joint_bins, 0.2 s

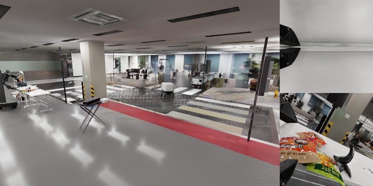R joints 38 -17 -29 -74 -96 -2 35, 201 -640 74, 89 -42 -20, -38 -40 -83, 78. L joints -77 25 -117 -90 132 12 56, 430 73 33, 27 5 -96, -18 -98 -10, 4. Camera -1186 -7449 1100, 77 60 -22, 62 -79 0

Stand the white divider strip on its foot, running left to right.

166 121 122 83 148 122 103 218 124 121 128 147 105 161 110 0
